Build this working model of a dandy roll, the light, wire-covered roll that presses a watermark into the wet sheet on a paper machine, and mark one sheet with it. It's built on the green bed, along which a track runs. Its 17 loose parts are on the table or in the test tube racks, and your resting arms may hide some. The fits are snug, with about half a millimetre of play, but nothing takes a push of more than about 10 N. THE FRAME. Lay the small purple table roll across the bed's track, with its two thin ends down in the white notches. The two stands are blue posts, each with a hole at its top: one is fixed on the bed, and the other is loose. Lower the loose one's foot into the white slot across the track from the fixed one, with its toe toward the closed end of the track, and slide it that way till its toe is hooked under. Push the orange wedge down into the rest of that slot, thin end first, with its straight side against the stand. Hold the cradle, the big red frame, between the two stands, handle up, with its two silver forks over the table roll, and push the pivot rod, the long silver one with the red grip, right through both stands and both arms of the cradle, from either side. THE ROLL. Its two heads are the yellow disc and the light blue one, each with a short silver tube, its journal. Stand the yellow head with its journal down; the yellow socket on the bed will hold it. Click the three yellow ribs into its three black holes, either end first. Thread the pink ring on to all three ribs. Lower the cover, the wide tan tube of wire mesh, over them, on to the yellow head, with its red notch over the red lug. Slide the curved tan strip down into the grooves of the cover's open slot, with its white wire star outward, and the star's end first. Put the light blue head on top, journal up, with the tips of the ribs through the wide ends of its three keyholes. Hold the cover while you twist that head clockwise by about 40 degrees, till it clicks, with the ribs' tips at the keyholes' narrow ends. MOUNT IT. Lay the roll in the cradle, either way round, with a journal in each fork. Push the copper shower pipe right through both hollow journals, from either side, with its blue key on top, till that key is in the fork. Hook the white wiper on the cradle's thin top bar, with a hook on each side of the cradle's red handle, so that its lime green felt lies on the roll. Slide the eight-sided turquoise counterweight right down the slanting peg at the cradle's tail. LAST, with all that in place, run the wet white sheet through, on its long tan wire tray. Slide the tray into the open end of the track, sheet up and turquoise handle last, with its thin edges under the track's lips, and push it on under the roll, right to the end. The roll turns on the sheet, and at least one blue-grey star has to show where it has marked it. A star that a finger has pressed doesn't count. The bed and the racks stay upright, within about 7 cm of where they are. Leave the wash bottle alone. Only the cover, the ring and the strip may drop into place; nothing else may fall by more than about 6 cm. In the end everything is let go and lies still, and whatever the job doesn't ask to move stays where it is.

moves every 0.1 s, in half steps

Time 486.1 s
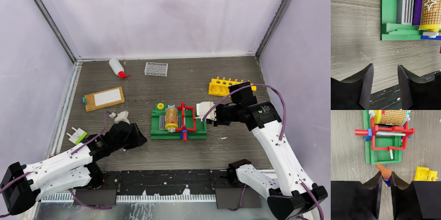C561 R537680344437572529498461592014 L465715339540571558587451500041

R471498472534480484490
R469496472536482488490
R469496475537486489490
R468494482533488494490
R465492477535488495490
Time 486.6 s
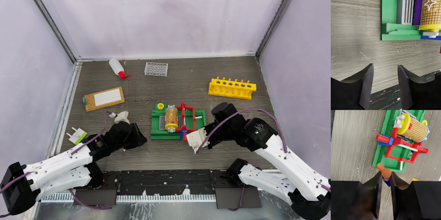C561 R530686331441577523471453583014 L465715339540571558587451500041

R462492480537490496490
R463490485534494499490
R458492482534492502490
R457490483535494505490
R458486489531496510490
